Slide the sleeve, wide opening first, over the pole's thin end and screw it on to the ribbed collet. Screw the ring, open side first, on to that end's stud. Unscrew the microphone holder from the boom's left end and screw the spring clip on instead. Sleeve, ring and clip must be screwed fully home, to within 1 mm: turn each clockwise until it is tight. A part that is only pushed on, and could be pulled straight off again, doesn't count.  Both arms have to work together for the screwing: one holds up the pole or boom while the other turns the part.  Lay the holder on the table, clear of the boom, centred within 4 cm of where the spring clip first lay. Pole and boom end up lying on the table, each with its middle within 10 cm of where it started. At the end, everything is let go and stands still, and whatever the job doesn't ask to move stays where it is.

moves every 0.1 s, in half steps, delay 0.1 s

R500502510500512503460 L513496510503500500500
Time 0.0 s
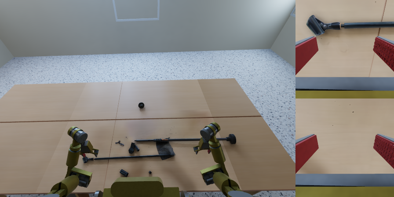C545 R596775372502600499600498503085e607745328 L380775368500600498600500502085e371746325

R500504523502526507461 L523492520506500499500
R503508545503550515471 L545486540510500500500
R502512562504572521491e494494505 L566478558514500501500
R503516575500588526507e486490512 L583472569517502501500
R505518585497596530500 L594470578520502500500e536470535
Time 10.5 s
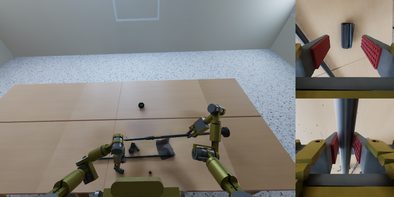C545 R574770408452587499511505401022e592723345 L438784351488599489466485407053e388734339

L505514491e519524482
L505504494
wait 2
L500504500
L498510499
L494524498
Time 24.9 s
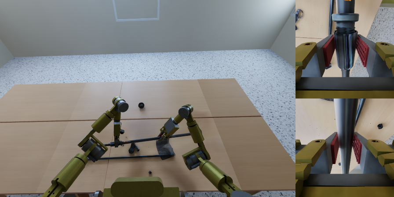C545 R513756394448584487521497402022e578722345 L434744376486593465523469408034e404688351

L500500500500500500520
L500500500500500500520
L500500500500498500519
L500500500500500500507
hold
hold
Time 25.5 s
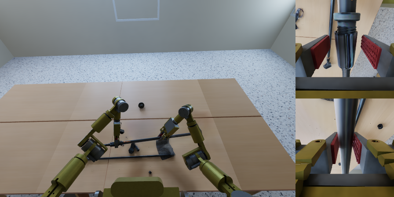C545 R513756394448584487521498402022e578722345 L434744376486593465524469408052e403688351

hold
L500500500498498499500
hold
L500500500497494488500
L502500501496490476500
L500500500492482461500
L501498498487474447500
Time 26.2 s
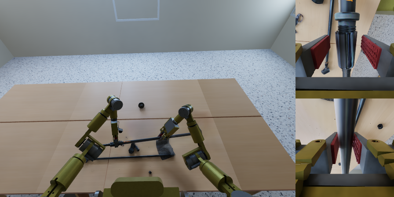C545 R513756394448584487521498402022e578722345 L434743377501593463524464410052e397692351

L497500500486468443500
L497500500486464443500
L497500500486462446500
L497500500486462449500
L496500502485462453500
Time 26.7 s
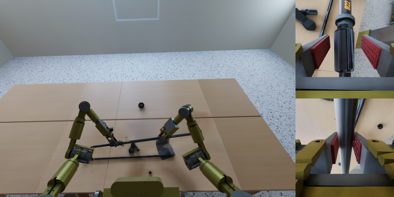C545 R513756394448584487521498402022e578722345 L435742376558572462525440424052e375715345

L496500502483460457500
L497500500467460462500
L496500499451462465500
L496500499428470472500
L496500499407478476500
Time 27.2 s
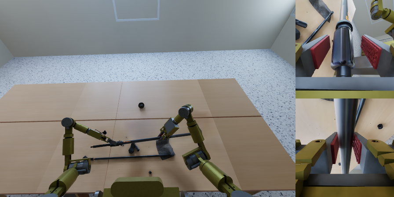C545 R513756394448584487521498402022e578722345 L435742376590534473521411460052e369737331

L496494502406482478500
L496494502406486478500
L496496502416488481500
L496498502427490484500
L496500502449492488500
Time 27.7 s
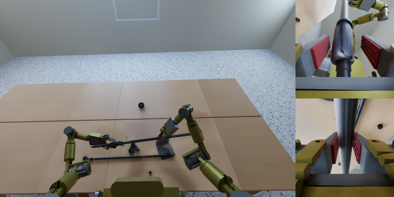C545 R513756394448584487521498402022e578722345 L434740376597493477504411545052e369743326

L497500500469494491500
L500500500484498495500
hold
hold
hold
